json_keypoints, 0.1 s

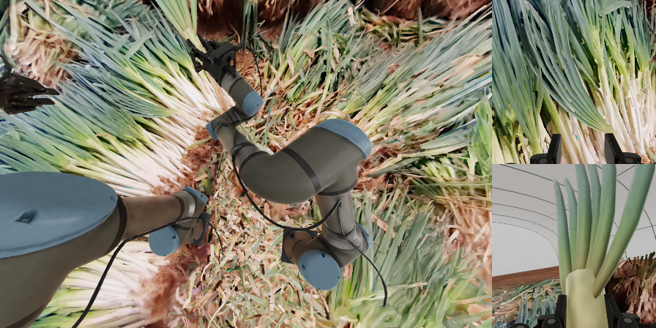R 705 239 578, 62 75 23, 78 -61 -12, 36. L 442 706 578, 57 8 -82, 61 -71 36, 42. Camera 219 -40 947, 20 10 -98, 14 -99 -7
{"right": {"points": [630.4, 149.3, 550.3, 683.1, 256.4, 580.9, 726.8, 222.2, 574.3]}, "left": {"points": [373.3, 696.9, 676.2, 460.6, 684.0, 589.1, 422.9, 727.9, 566.9]}}

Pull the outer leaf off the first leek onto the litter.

{"right": {"points": [634.8, 163.4, 543.2, 685.7, 271.8, 572.1, 729.9, 238.3, 566.1]}, "left": {"points": [364.6, 708.4, 678.0, 453.0, 696.4, 591.8, 414.9, 740.1, 569.2]}}
